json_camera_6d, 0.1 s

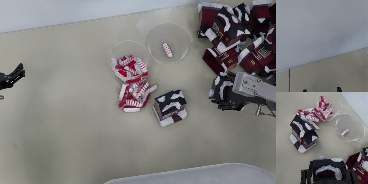R 223 -5 774, -62 -13 77, 30 -95 8, 60. L -339 -63 730, 9 -59 80, 99 11 -3, 70. Camera 855, 0 -33 -94
{"right": {"position": [0.223, -0.005, 0.774], "rotation": [-0.722, -0.286, -0.630, 0.304, -0.949, 0.083], "gripper": 0.060}, "left": {"position": [-0.339, -0.063, 0.730], "rotation": [0.068, -0.798, -0.599, 0.994, 0.106, -0.028], "gripper": 0.070}}

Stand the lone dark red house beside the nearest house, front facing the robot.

{"right": {"position": [0.217, 0.000, 0.776], "rotation": [-0.644, -0.376, -0.667, 0.441, -0.894, 0.078], "gripper": 0.019}, "left": {"position": [-0.339, -0.063, 0.730], "rotation": [0.068, -0.798, -0.599, 0.994, 0.106, -0.028], "gripper": 0.070}}
